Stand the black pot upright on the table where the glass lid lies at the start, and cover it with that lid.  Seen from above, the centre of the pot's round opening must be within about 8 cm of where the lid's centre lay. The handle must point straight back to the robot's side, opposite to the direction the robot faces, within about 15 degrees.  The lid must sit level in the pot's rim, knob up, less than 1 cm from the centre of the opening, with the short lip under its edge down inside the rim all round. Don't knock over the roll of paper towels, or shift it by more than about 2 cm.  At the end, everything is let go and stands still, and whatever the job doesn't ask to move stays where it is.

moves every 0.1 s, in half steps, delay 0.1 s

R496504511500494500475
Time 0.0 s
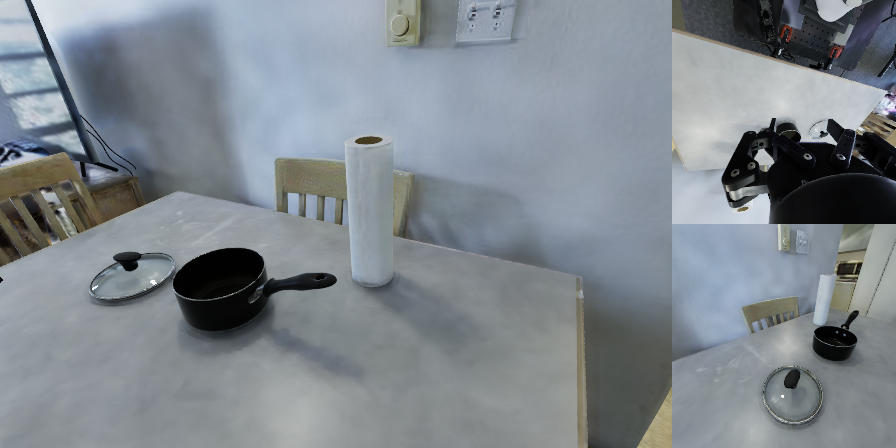C528 R429534299484594529406476526088e351452203

R490510522498490499475
R475524553497474497477
R465538581495460496487
R451554616492444493500
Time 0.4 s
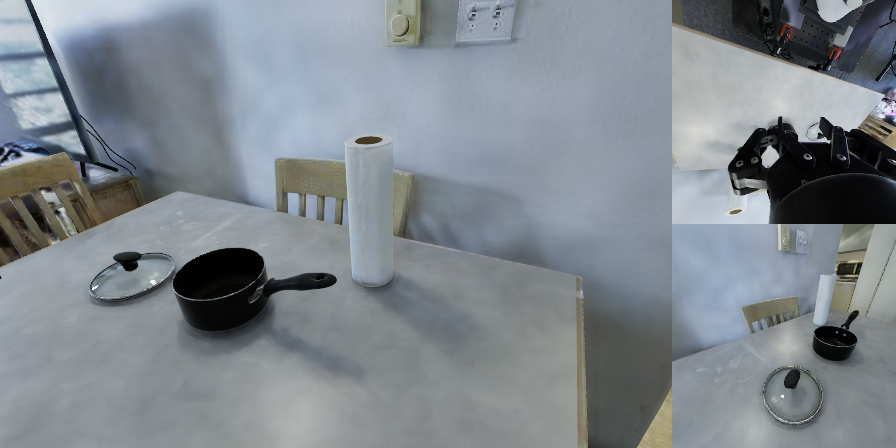C528 R426536303482595527404477518063e356450205

R443564639490434492500
R437570654489428489500
R440572657489426489500
R445570659489426489500
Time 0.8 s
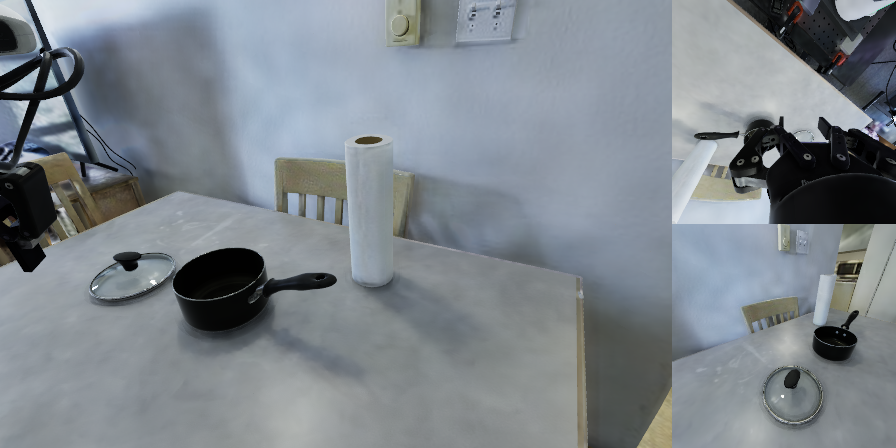C528 R415545322480597517403483485063e368443216

R449570660492426488500
R452572664492426488500
R451572666492424486500
R451574667495424485500
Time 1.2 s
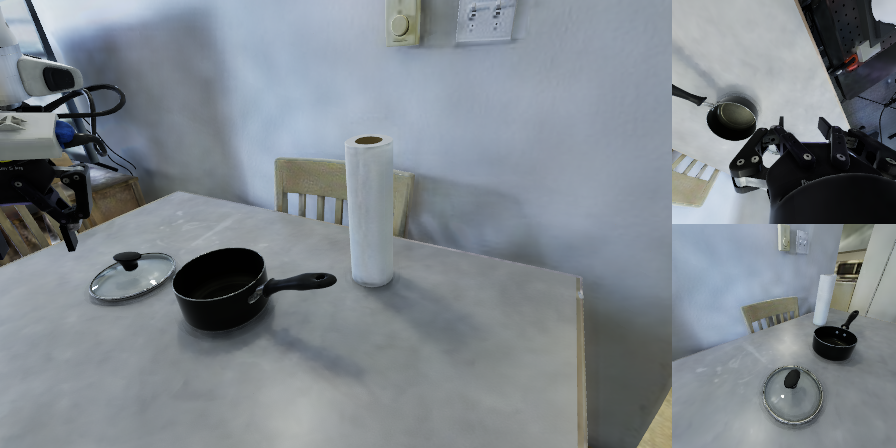C528 R405555343481598506414487451063e376438241

R449576671497424486500
R449578673499424487500
R449580673499424485500
R449582673501424485500
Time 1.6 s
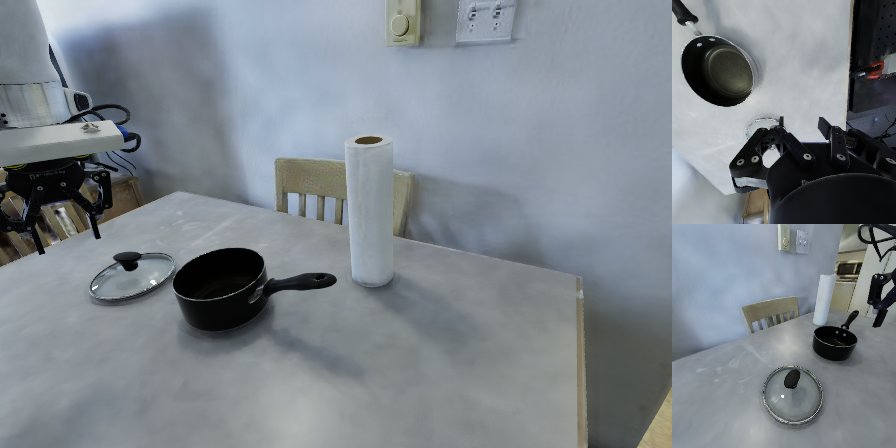C528 R395565365488599499437492422063e373439268

R447582672503426486500
R450580663504430489500
R455576652505436491500
R463564629505446493500
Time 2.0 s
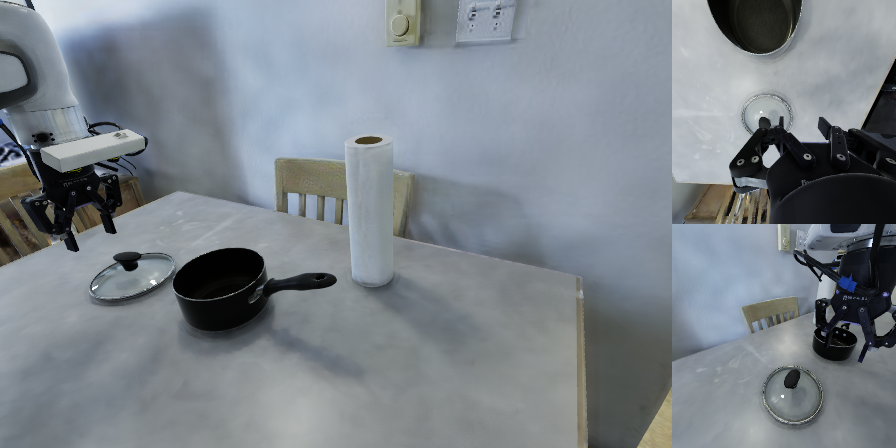C528 R387576386496600497469496405063e367447289

R470554613504454495500
R482538587505466498500
R489524567504476500500
R497512546504486501500
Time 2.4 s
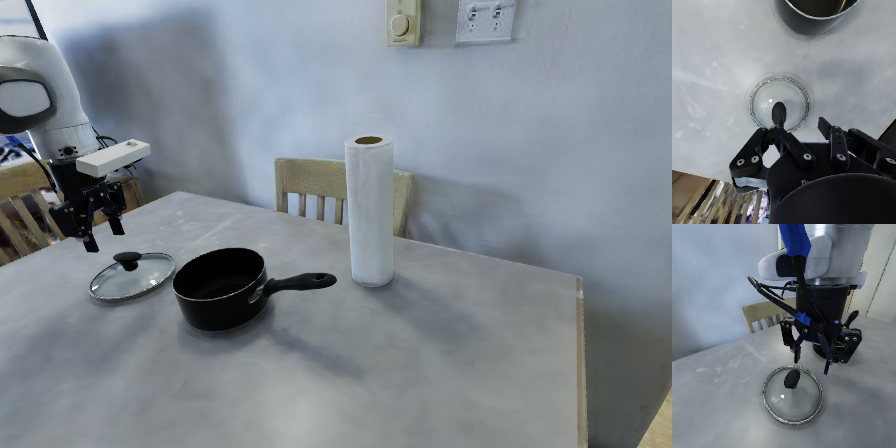C528 R382584398499600498487498401063e364454300

R501504530504492501500
R502498522503496503500
R502496518
R502496516
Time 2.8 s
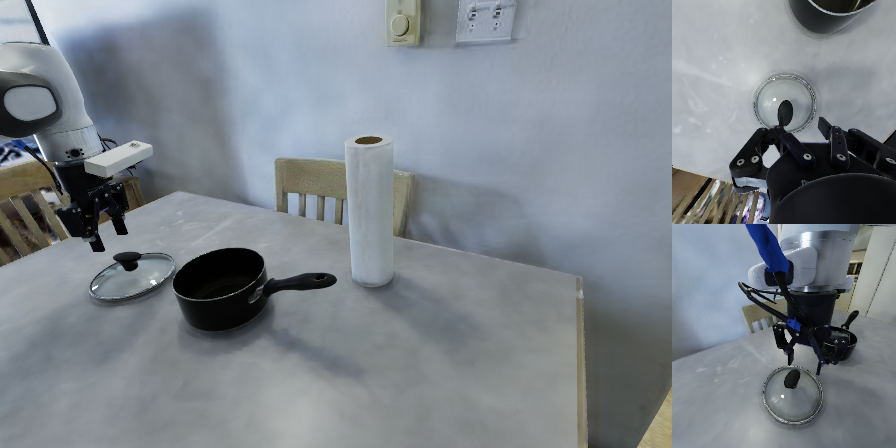C528 R382585400500600498490498401063e364456302

R501498513
R500500511
R499502508
R498502506
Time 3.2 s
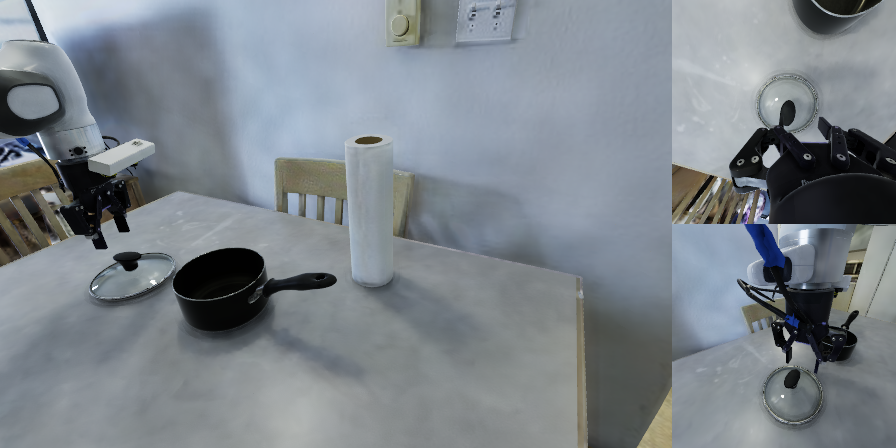C528 R383584401499600499490499400063e364456302

hold
hold
hold
hold
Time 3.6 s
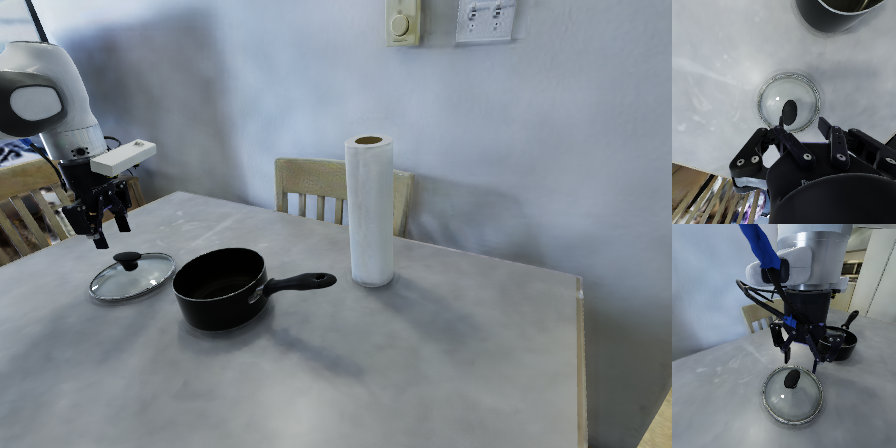C528 R382584402498600499491499400063e364457303

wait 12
R501506503
R499516508500504500500
R498540521500510500500
R499562532500516500500
R502578535501516498500
R502586535501516496500
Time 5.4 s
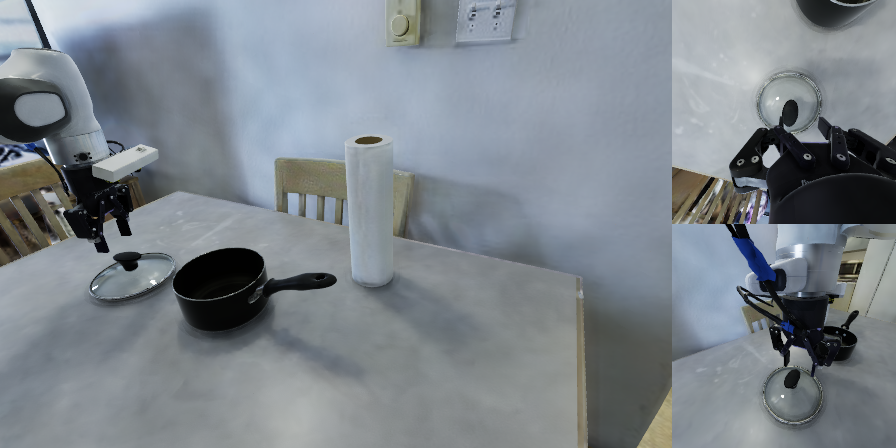C528 R382588403497600498488498401063e364459305

R503580531503512497500
R501568526503510497500
R500548523504508500500
R500534522504506500500
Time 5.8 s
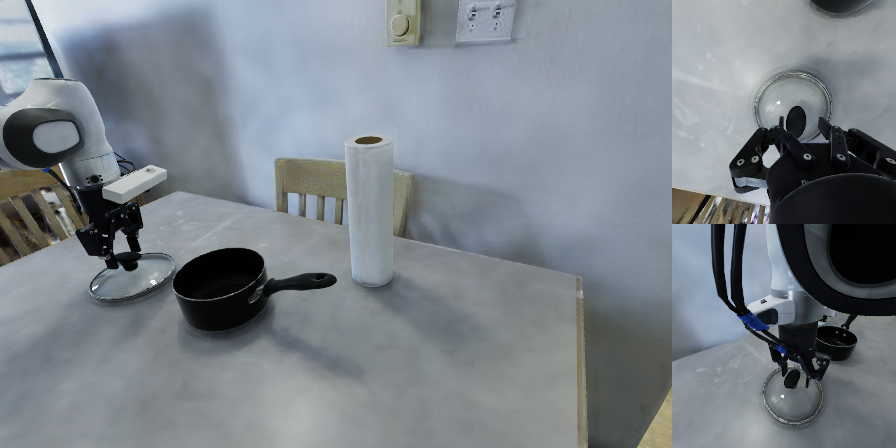C528 R382599404498600497484497401063e363465311

R501518520504506500500
R502512518505504498500
R500508517505504498500
R499508515504504500500
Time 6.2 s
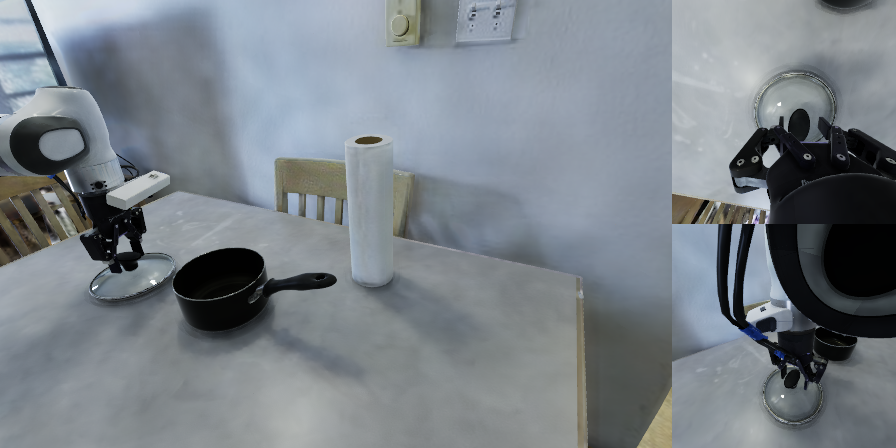C528 R382601405498600497483497401063e363467312

R499508515504504500500
R499508515504504500500
R500508511
R501506509
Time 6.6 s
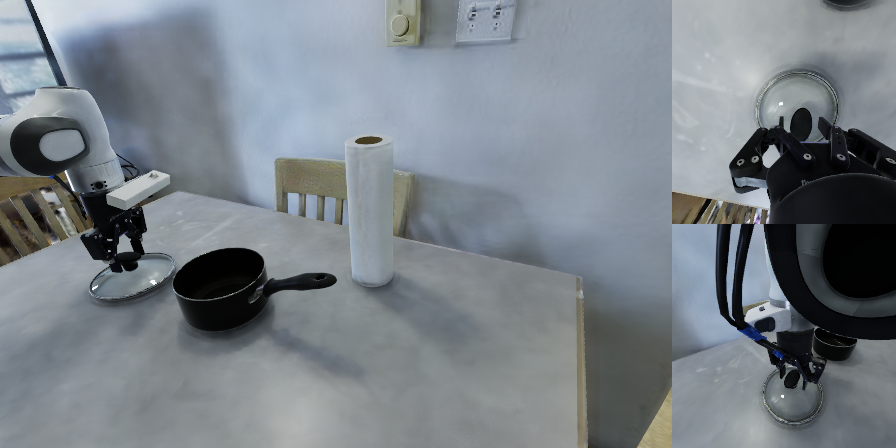C528 R382601406498600498483498402063e364467312

R500504504
hold
hold
hold
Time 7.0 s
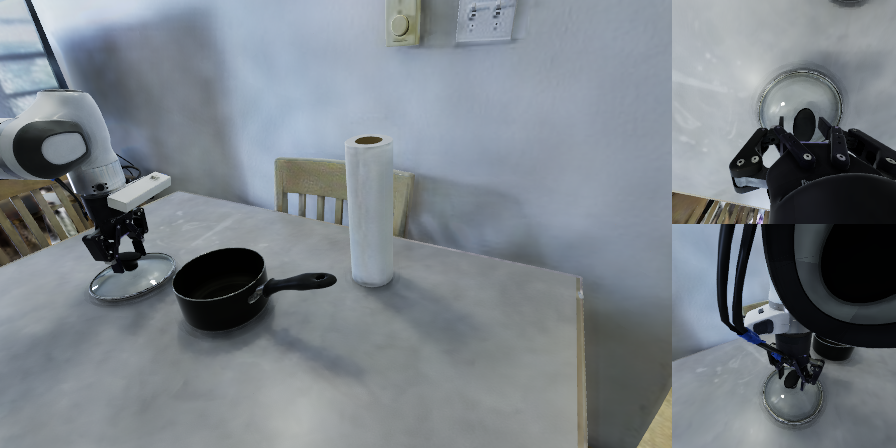C528 R382602407498600499481499402063e364468313

hold
R501498498501500498460
R501498498501500498460
R501498496501500498460
R501498496498500499460
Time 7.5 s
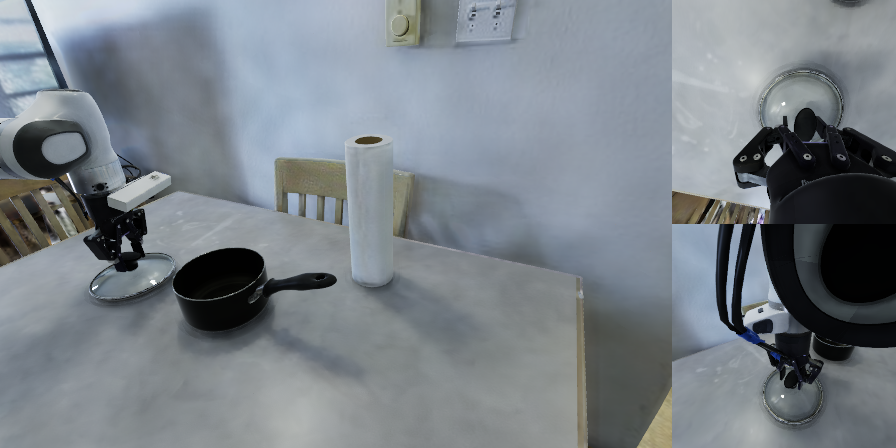C528 R382602407498600500481499402042e364468313

R500498496498500499460
R500496496498500499464
R502486494498500499464
R507474492498500499464
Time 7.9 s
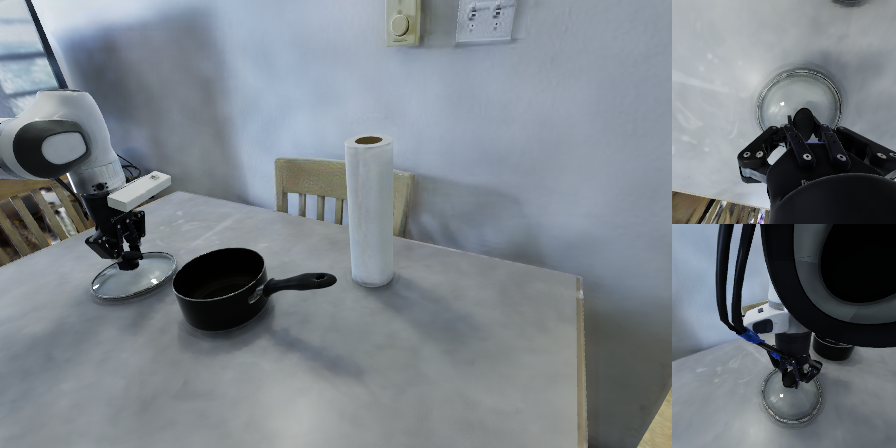C528 R382602407498600500481499402037e364467313

R515438489
R523402485498502499490
R544360474498512499490
R560330461497524501490
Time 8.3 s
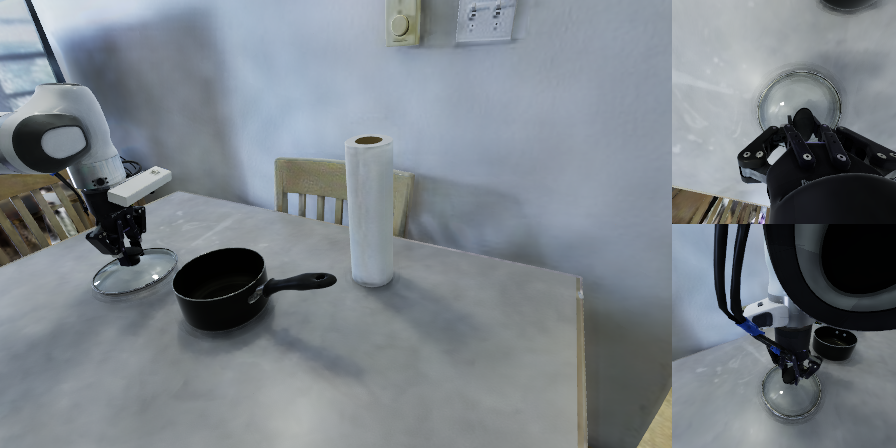C528 R384598408499600500480500402036e364466311

R592336439497532501490
R614356420497536501490
R635400404493536502490
R645438395490536503490
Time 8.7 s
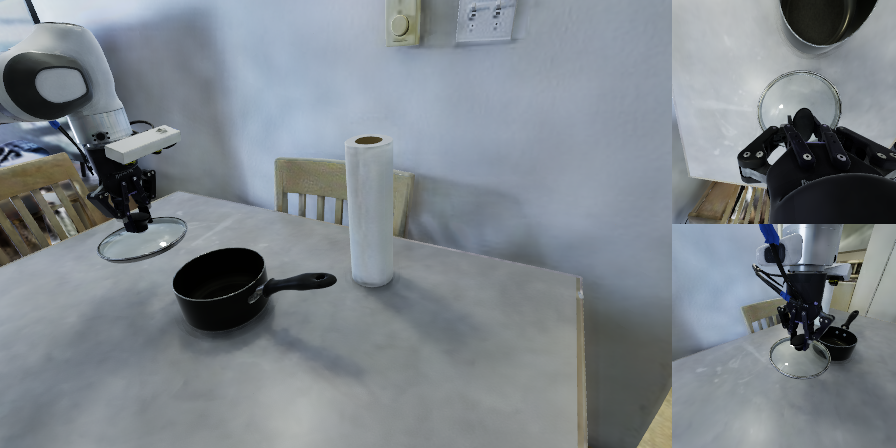C528 R401575403499600501463501407036e369456302

R649464396487536506490
R647478402487536506490
R632480412486534508490
R617480423488532508490
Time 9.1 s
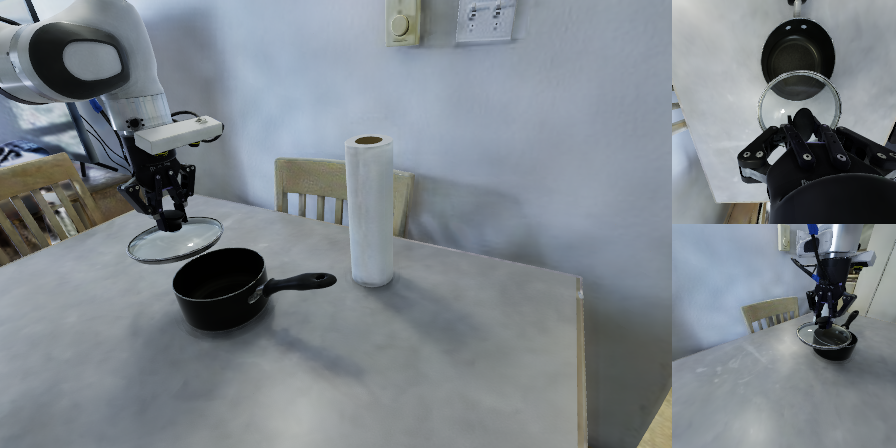C528 R425573390498600496447496416036e376453298

R591478441490528509490
R573478460493524508490
R547480477495516509490
R528486489497512507490
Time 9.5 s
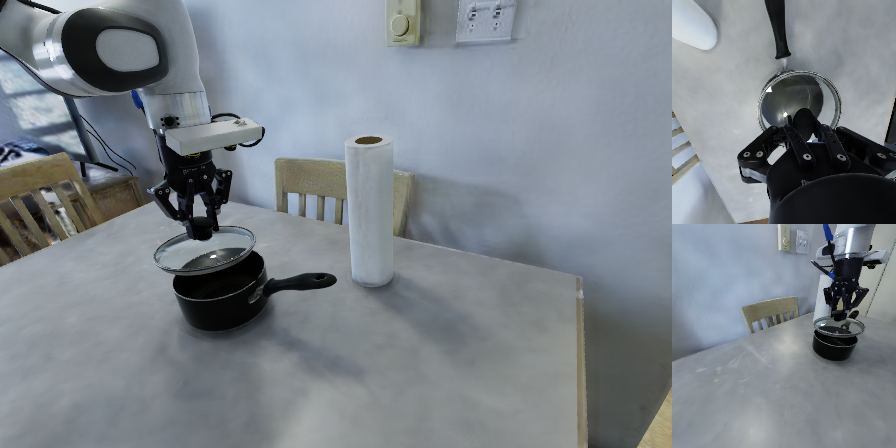C528 R440571380496600492437492423036e381453297

R509490499497508507490
R498490506498504506490
R493490506498502506490
R493488508500502506490
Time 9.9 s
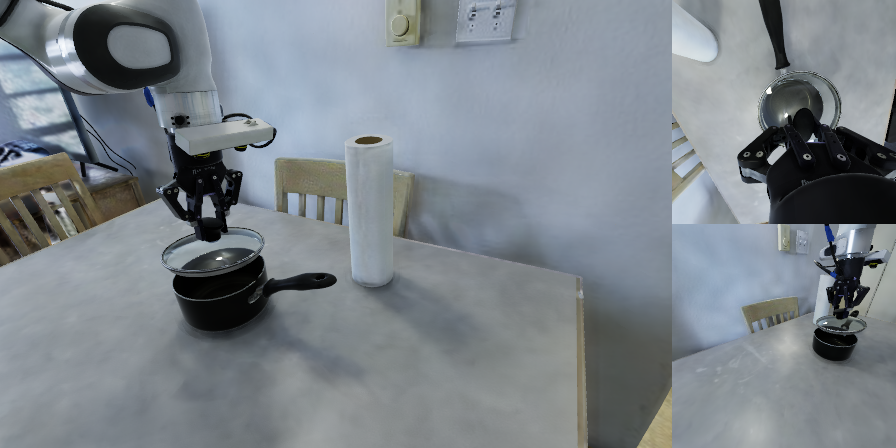C528 R442572379496600492435491425036e382454297

R492486505500502506490
R492486505500502506490
R494488504
R497492503
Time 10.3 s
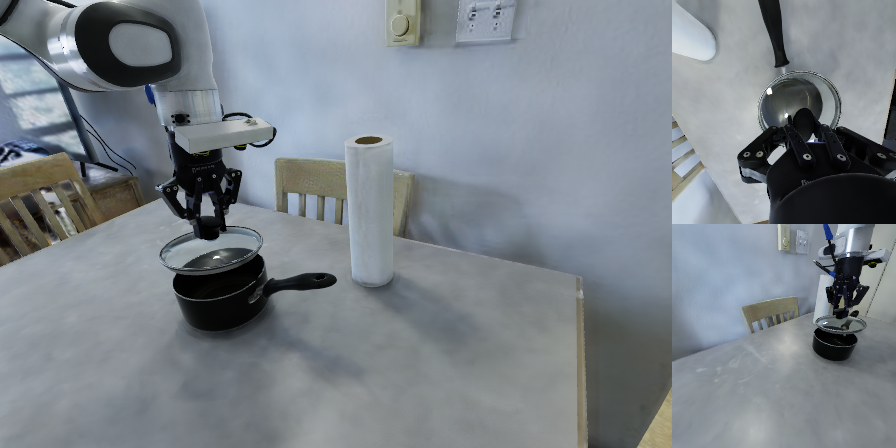C528 R441570380493599492434489425036e382454298

hold
hold
hold
hold
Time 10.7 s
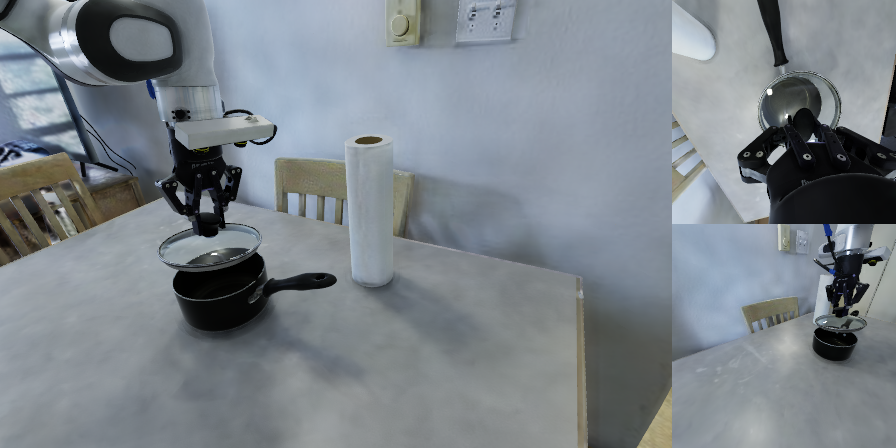C528 R441570380493599492434489426036e382454298

hold
hold
hold
hold
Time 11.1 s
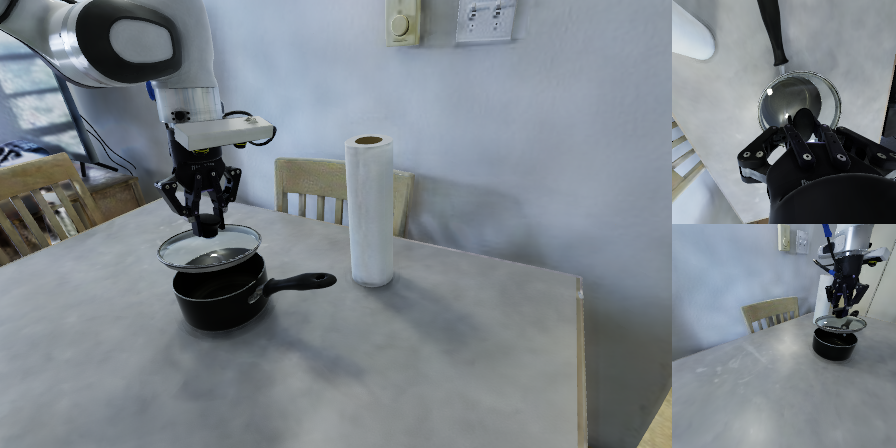C528 R441570380493599491434489426036e382454298

hold
hold
hold
hold
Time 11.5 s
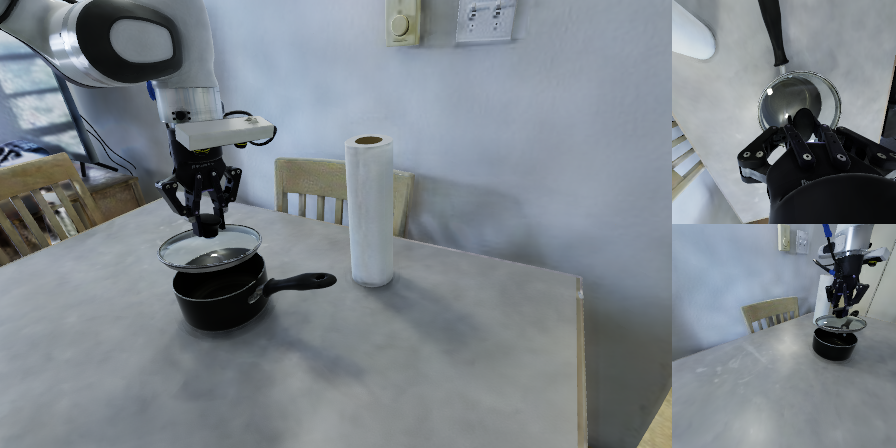C528 R441570380493599491435489425036e382454298

R500510500
R498520499
R498532499
R498544499
R499550502
R501552503
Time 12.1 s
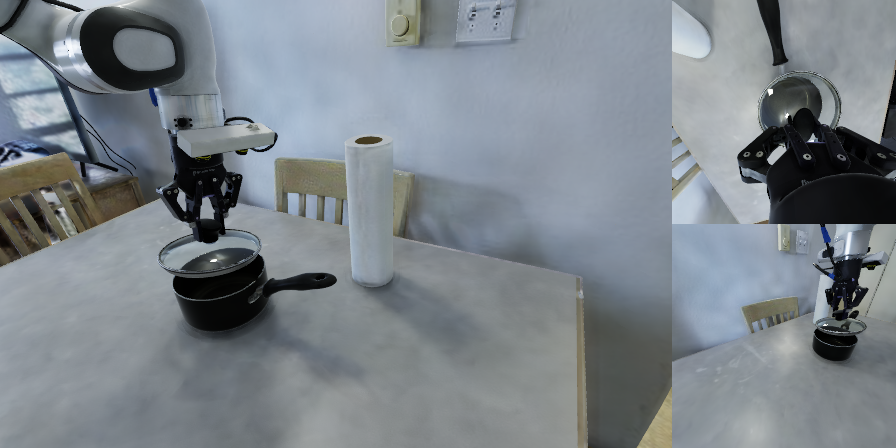C528 R441573380492599490435488425036e382455299

R499546502
R499540502
R499530502
R499524502
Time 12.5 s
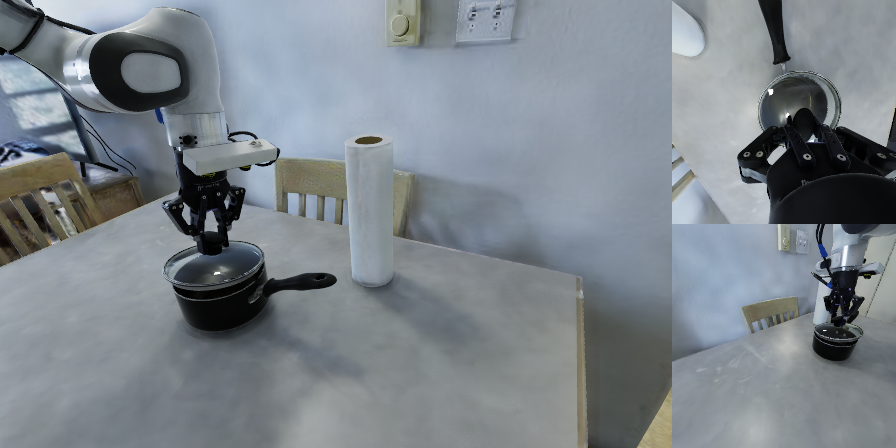C528 R441580380493599490435487425036e382458302

R500518504
R502516505
R503514508508500497490
R505514508510500497490
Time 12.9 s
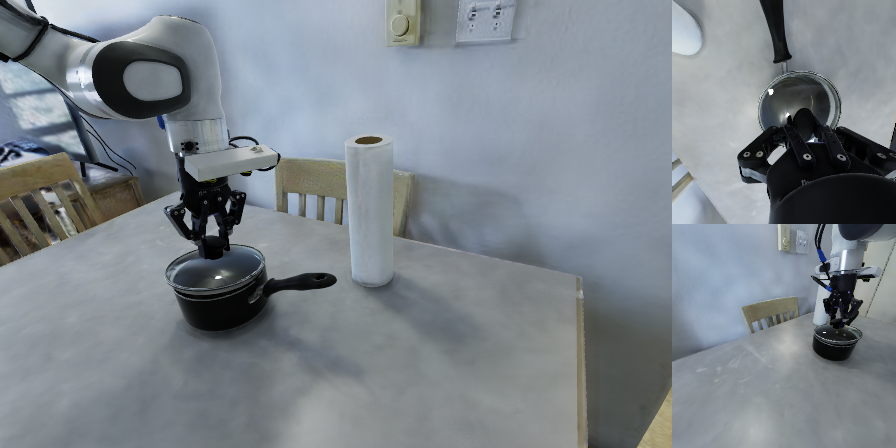C528 R441581380493599490435488425036e382458303

R502516505512500496490
R500516500512500496490
R499516497513500494490
R497512497513500494490
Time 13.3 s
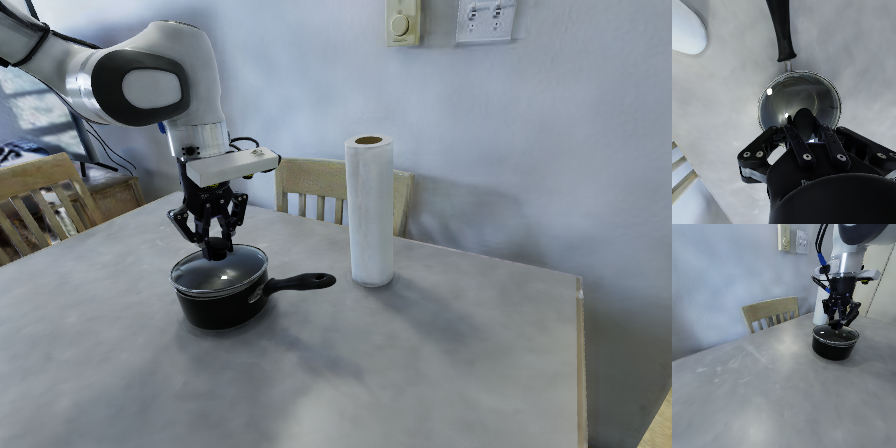C528 R442583382495600493435492425036e382459303

R493512491513500494490
R489512489513500494490
R490510488510500497490
R489508489507500498490
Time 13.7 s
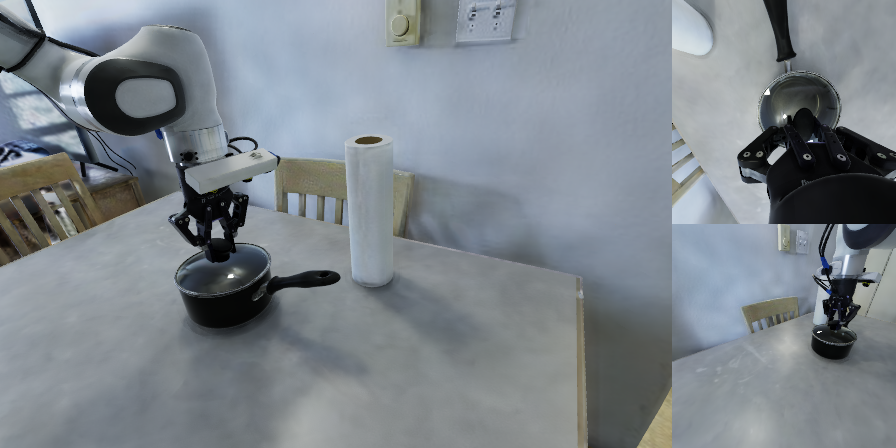C528 R443584382498600498434497425036e382458302

R489506489
R489506489
R489506489
R489506489
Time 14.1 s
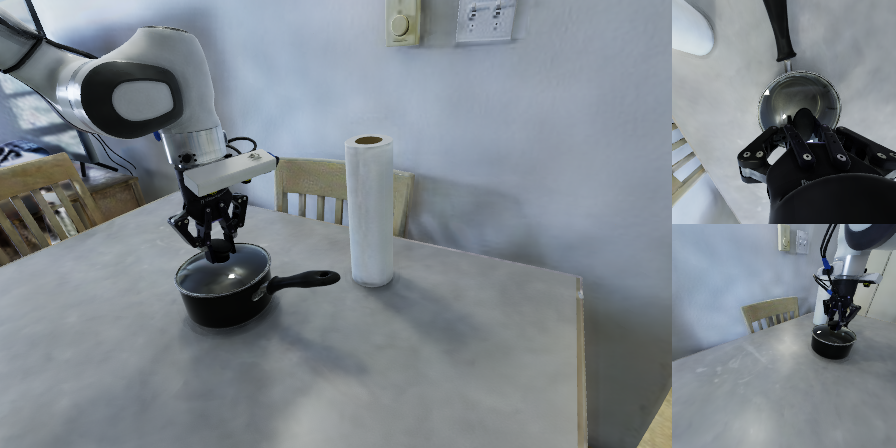C528 R443584382498600499434498425036e382457301

R489504489
R491504490
R492504493
R494504493
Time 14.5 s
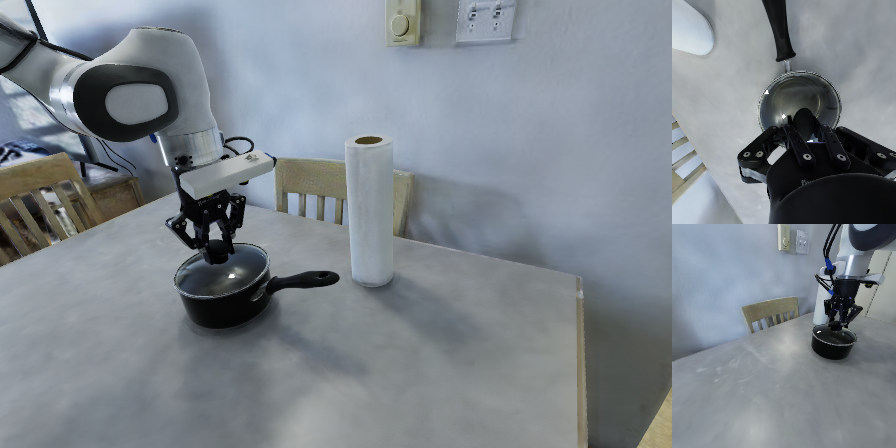C528 R442584382499600501434500425036e382456301

R494504493
R495504496
R495504496
R497504497
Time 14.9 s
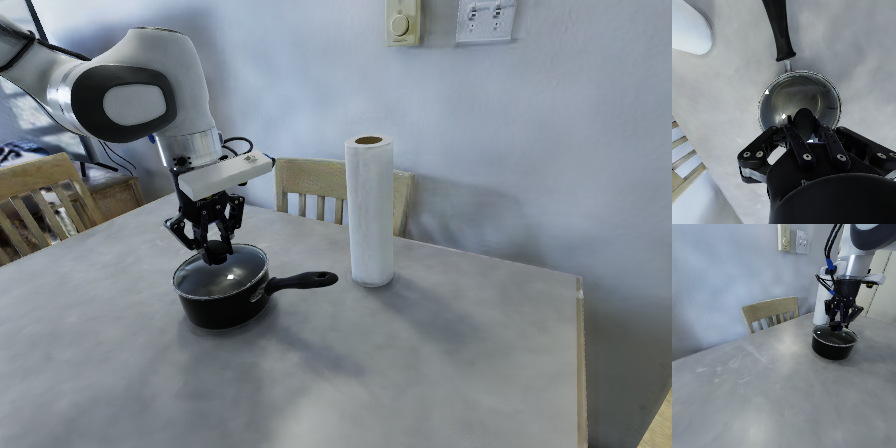C528 R441584381498600501434500425036e382456300

R497504497
R499504497
R499504497498500499527
R499502497498500499527
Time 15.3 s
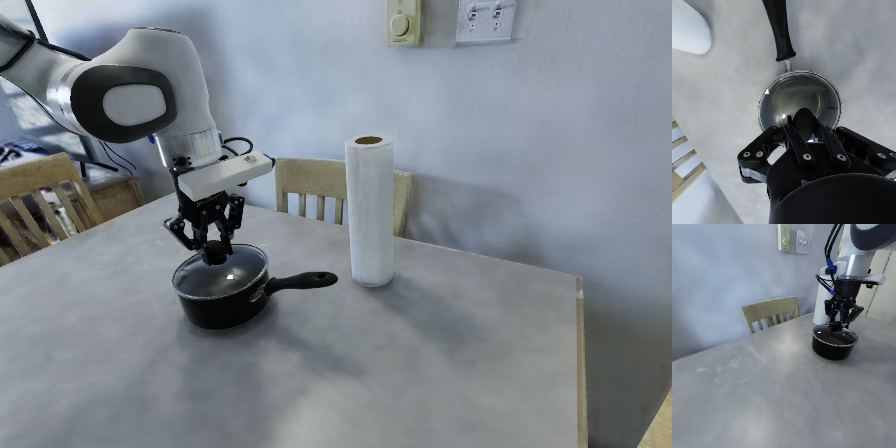C528 R441584381498600501434500425036e382456300

R499502497498500499527
R502498501500500500520
R511482504501502498512
R517468506
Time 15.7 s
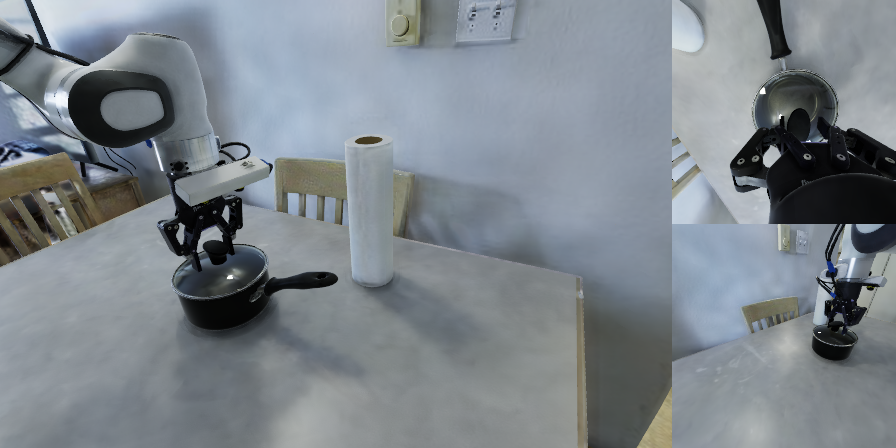C528 R440586380497600500435498424063e382455300

R530442499505498504500
R544418491508494512500
R581430473516484530500
R611450461523476545500
